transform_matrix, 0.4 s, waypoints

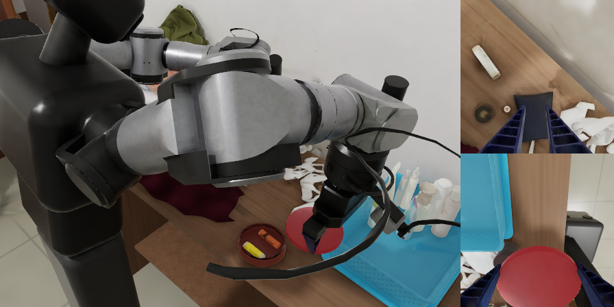R 254 -445 166, -1 0 -100, -100 -9 1, 95. L 501 -16 65, 36 26 -90, 74 -67 11, 28. Camera -229 -708 790, 52 57 -64, 74 -67 0
right matrix: 0.090 -0.996 -0.007 0.254 -0.996 -0.090 0.001 -0.445 -0.002 0.007 -1.000 0.166; gripper: 0.095
left matrix: 0.572 0.735 0.363 0.501 0.697 -0.670 0.257 -0.016 0.432 0.106 -0.896 0.065; gripper: 0.028

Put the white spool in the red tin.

right matrix: 0.090 -0.996 -0.008 0.254 -0.996 -0.090 0.002 -0.445 -0.002 0.007 -1.000 0.166; gripper: 0.080
left matrix: 0.160 0.969 0.190 0.488 0.852 -0.232 0.469 0.070 0.498 0.087 -0.863 0.049; gripper: 0.029
